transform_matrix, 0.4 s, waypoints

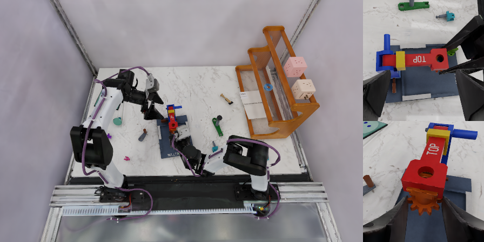R 261 65 110, 93 38 -3, 38 -93 0, 42. L 319 120 221, -1 -91 -41, -99 -6 15, 85. Camera -167 28 953, 50 0 -87, -1 -100 -1
right matrix: 0.028 0.377 0.926 0.261 0.008 -0.926 0.377 0.065 1.000 -0.004 -0.029 0.110; gripper: 0.042
left matrix: 0.158 -0.987 -0.006 0.319 -0.407 -0.060 -0.912 0.120 0.900 0.147 -0.411 0.221; gripper: 0.085

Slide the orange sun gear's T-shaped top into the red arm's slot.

right matrix: 0.041 0.351 0.936 0.267 0.013 -0.936 0.351 0.053 0.999 -0.002 -0.043 0.109; gripper: 0.000
left matrix: 0.160 -0.987 -0.008 0.319 -0.407 -0.059 -0.912 0.120 0.899 0.149 -0.411 0.221; gripper: 0.086
